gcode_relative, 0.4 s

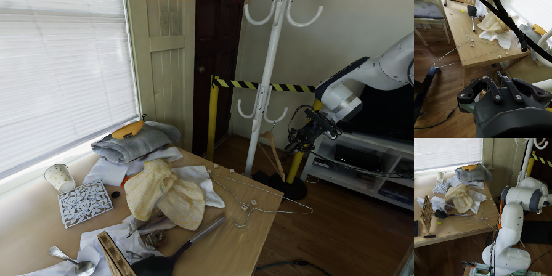R 581 -64 137, 15 74 -65, 96 5 27, 25. Camera 146 672 642, 72 -47 -52, -52 -85 5

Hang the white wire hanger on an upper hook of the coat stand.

G91 G1 X-12.9 Y42.8 Z-13.3 A-6.2 B-0.1 C2.7 S25.1
